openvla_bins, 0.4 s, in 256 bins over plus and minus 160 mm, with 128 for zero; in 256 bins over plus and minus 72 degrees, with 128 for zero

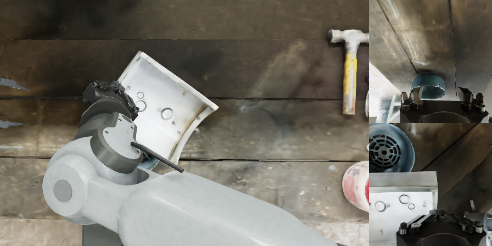R -129 -76 628, -8 -45 89, -78 -53 -34, 2. L -332 -33 664, 74 16 65, 18 -98 4, 71. Camera 804, -4 -4 -100

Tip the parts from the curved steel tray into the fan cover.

71 154 105 139 105 108 0 128 128 128 128 128 128 201
